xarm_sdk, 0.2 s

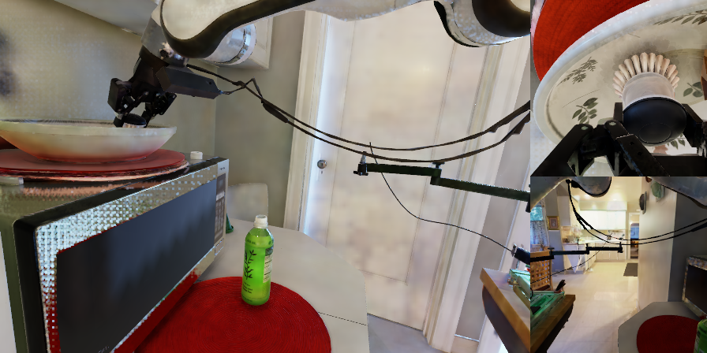R 914 12 390, 57 -8 -82, 15 99 1, 55. Camera 440 497 428, 31 -93 -21, -94 -33 7
arm.set_servo_cartesian([913.7, 11.6, 390.1, 179.6, 35.1, 171.0])
arm.set_gripper_position(533)

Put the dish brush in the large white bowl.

arm.set_servo_cartesian([913.7, 12.0, 390.1, 179.6, 35.1, 171.0])
arm.set_gripper_position(796)
